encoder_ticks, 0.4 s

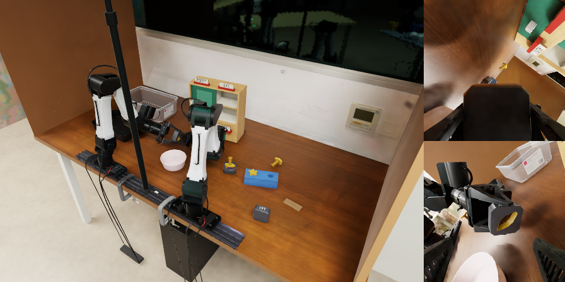R joints 18 113 32 63 -65 21, 293 6 109, 10 99 -13, 78 -16 -60, 92. L joints -4 99 22 41 49 -94, 310 92 76, 46 -81 -37, 63 0 77, 60. Camera -598 -742 901, 67 47 -57, 57 -82 -1
2252,3338,2408,2767,1305,2286,92,2000,3169,2294,2511,2610,984,60

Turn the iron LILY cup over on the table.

2252,3339,2408,2769,1305,2286,92,1984,3216,2311,2612,2737,926,19
